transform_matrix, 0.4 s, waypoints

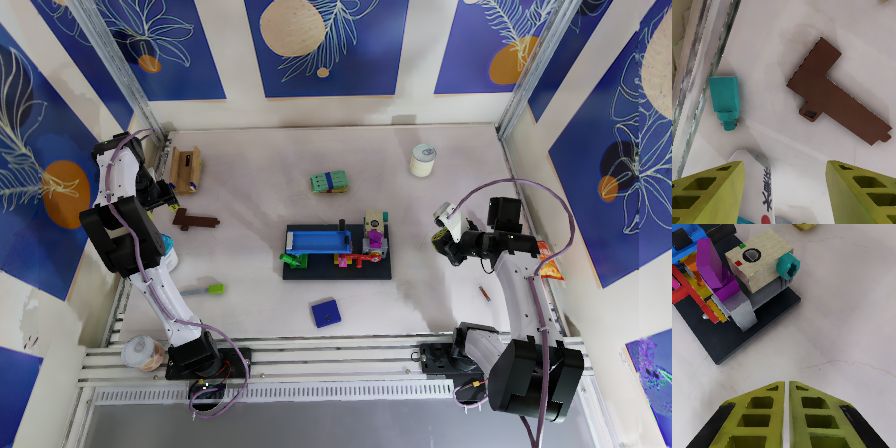R 252 -254 144, 49 52 -70, 73 -68 0, 0. L 379 466 105, 0 5 -100, 49 -87 -4, 49. Camera -169 -15 949, 51 1 -86, -2 -100 -2
right matrix: 0.473 0.730 0.493 0.252 0.509 -0.683 0.523 -0.254 0.719 0.003 -0.695 0.144; gripper: 0.000
left matrix: 0.874 0.486 -0.002 0.379 0.485 -0.873 0.045 0.466 0.020 -0.041 -0.999 0.105; gripper: 0.049

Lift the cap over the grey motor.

right matrix: 0.473 0.731 0.492 0.252 0.509 -0.683 0.524 -0.253 0.719 0.003 -0.695 0.145
left matrix: 0.876 0.479 -0.062 0.357 0.478 -0.878 -0.038 0.508 -0.073 0.004 -0.997 0.064; gripper: 0.050
